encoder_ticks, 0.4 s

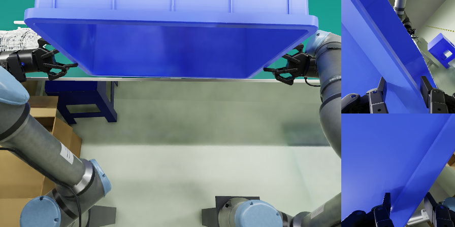R joints -112 -113 -95 -131 165 -30, 493 -374 951, 14 98 -10, -66 2 -75, 47. L joints -48 -113 -98 -151 35 229, 493 273 952, 11 -99 2, -66 -8 -75, 47. Camera 20 -44 1694, 36 -1 -93, 1 -100 2
771,766,966,560,3929,1712,47,1497,761,936,331,2450,4653,47

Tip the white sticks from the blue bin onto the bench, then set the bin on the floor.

760,798,914,581,3916,1736,24,1524,796,882,359,2476,4626,24
